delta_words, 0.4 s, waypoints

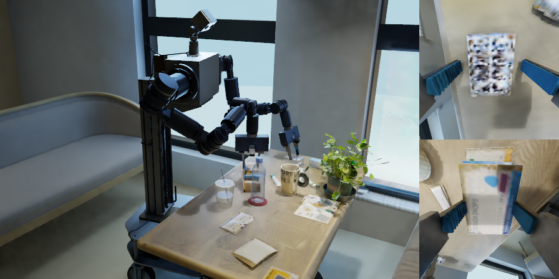R 203 794 1795, 0 100 0, -100 0 0, 63. L 494 881 2148, 25 95 -19, -60 0 -80, 88. Base. Camera 899, 0 34 94, 100 0 0

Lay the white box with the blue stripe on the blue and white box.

R right 2 up 3 tipaway 0 close 4 L right 1 down 2 near 1 tipaway 0 close 2 B500500500
